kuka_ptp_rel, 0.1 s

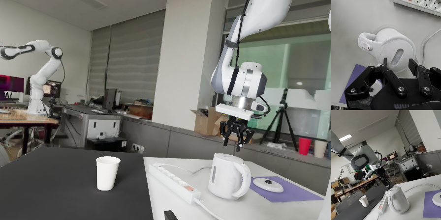R joints 10 17 -22 -140 28 164 24, 504 -140 209, 16 -2 -99, 88 46 13, 53. Camera -153 379 357, 95 -30 -4, -29 -95 13

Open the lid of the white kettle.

PTP_REL {A1 0.51, A2 0.75, A3 -0.57, A4 1.26, A5 0.24, A6 -1.22, A7 3.22}
GRIP(53.5)
